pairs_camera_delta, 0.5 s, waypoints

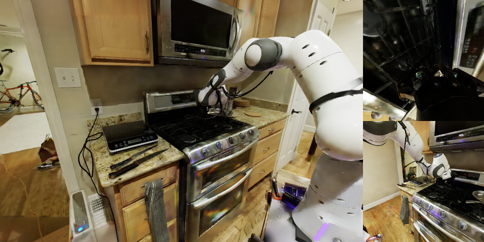R 157 -85 1166, -20 52 83, -17 -86 49, 41. Camera 450, 1 -95 -32

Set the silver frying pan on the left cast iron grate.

position x=+148 y=-39 z=+86 rotation rx=+7.7 ry=+18.2 rz=+21.7 grip=-1
